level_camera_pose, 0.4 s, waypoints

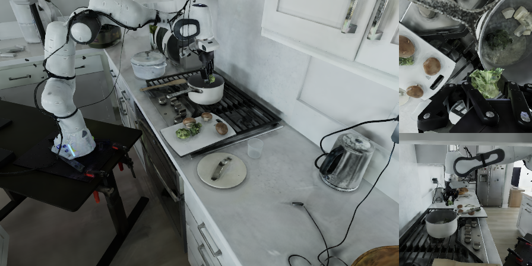R 47 548 1151, 12 99 -2, 33 -2 94, 45. Camera 744, 0 61 80, 100 0 0
R512637538512599498533498594045

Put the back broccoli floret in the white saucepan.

R515637554514599495536500593005
